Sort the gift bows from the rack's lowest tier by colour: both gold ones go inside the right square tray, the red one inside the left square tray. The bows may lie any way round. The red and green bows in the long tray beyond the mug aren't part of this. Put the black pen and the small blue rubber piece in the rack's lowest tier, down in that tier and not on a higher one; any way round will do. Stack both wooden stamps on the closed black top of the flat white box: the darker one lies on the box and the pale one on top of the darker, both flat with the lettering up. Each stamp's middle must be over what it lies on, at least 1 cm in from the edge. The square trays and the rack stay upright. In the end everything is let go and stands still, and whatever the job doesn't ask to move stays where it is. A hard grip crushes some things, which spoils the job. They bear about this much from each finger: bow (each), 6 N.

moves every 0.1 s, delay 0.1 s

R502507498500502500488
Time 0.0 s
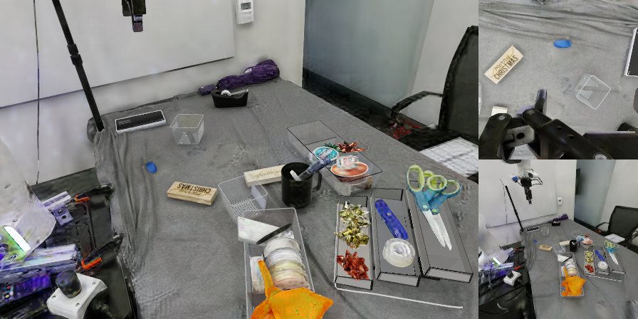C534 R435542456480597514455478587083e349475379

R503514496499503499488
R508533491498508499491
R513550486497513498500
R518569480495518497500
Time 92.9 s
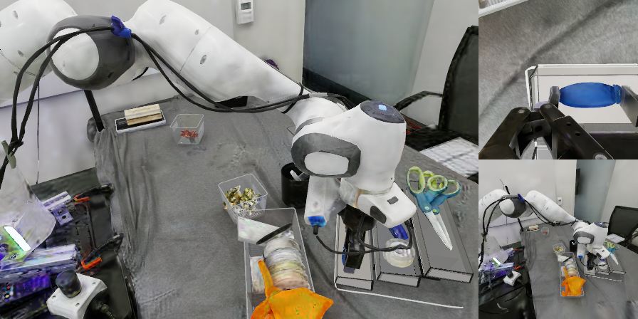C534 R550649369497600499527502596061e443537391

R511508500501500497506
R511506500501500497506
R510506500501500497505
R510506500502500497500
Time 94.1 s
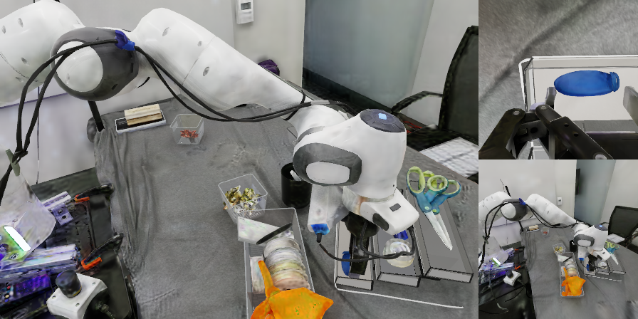C534 R553652369500600501527499596067e444540389

R496474500
R495462500
R484449504501492505460
R470441508502484509460
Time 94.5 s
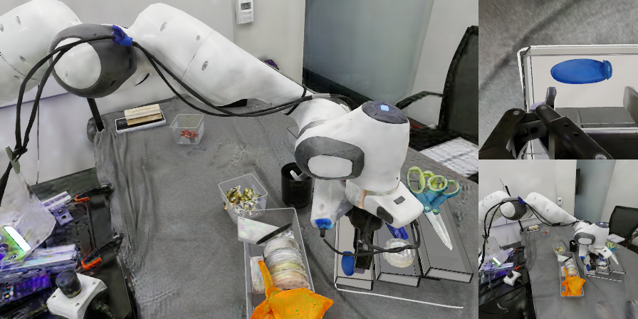C534 R555647369502600501526498597065e443538389

R455448512504472515461
R445458516505463519470
R440471518506457521479
R441479517506455521488
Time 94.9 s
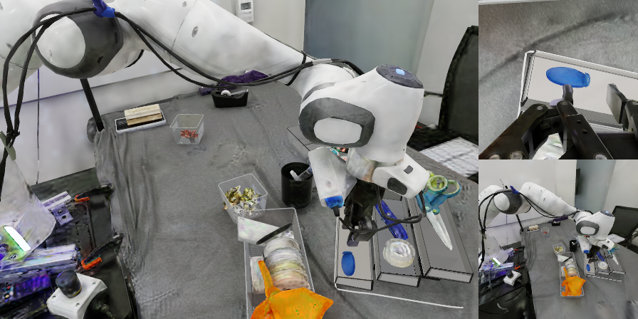C534 R548633373490599504498495600032e442531389

R442483516507454521500
R444483516507454521500
R445481516506458519500
R445479515504463517500
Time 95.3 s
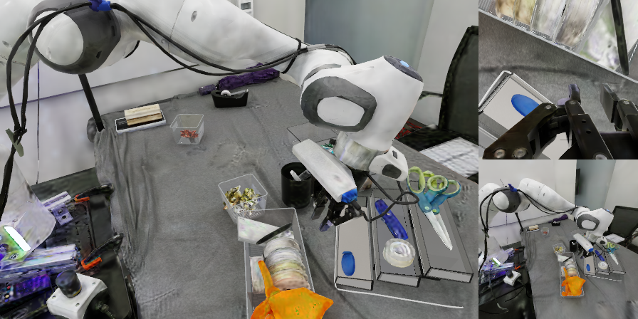C534 R533630379468595502454483587024e441528390

R452481512502475512500
R457483510500486508500
R465485504498494505500
R472487499498497504500
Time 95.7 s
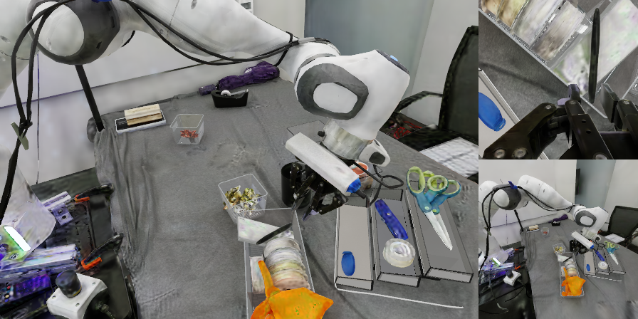C534 R525628385459591498436474572024e439524392

R478489496498498503500
R482491495497499502500
R484493495497499502500
R486493495497499501500
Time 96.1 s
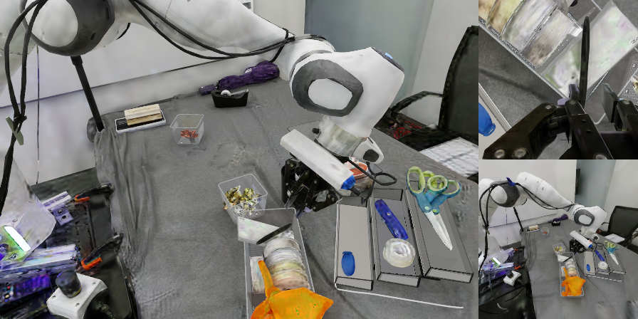C534 R522626385458591497436472571024e438521393

R487494497
R488497499
R490502499
R493505499
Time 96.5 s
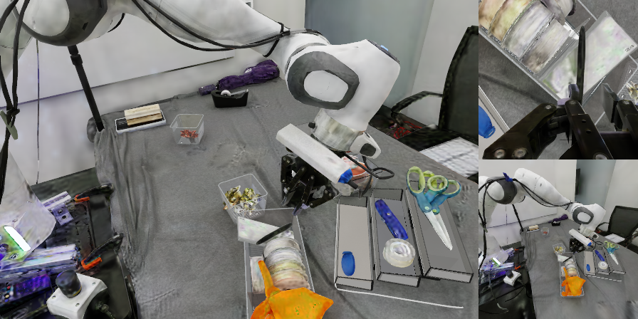C534 R520623384458591495435474571024e436518393

R497506498
R500504498
R502501499
R504500499
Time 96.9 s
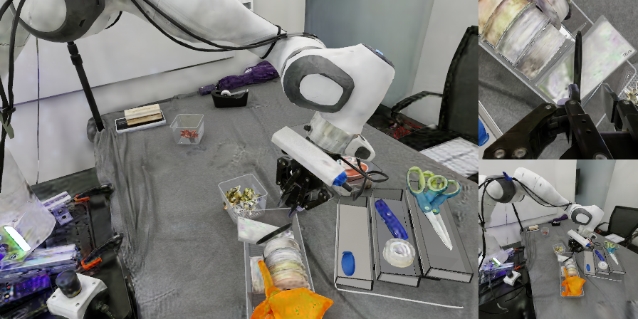C534 R518625384457590495435473571024e436517393

R504500499
R503500500
R503500500
R503500501
R503500501
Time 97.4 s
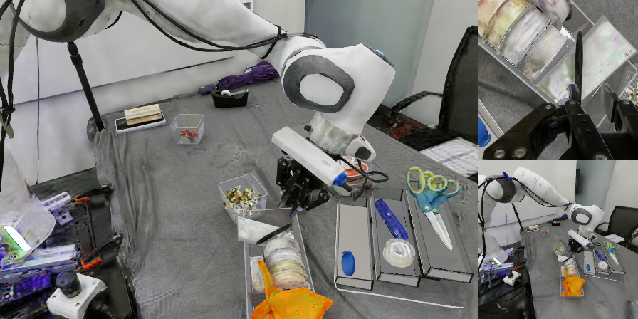C534 R518624384457590495435474571024e436517393

R502501500
hold
hold
hold
hold
